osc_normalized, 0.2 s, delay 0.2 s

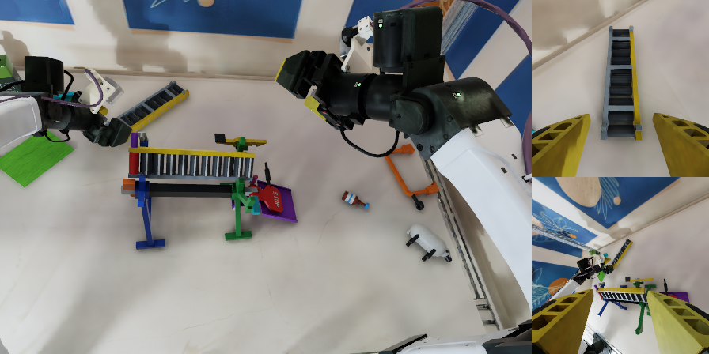R 395 -128 321, 64 54 -56, 4 -74 -67, 67. L 565 228 42, 52 -49 -70, -68 -73 0, 77. Camera -1 -2 699, 53 -14 -84, -8 -99 12

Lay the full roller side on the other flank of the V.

[0.013, -0.017, 0.020, 0.014, 0.002, -0.024, -0.47, 0.000, 0.000, 0.000, 0.000, 0.000, 0.000, -0.67]
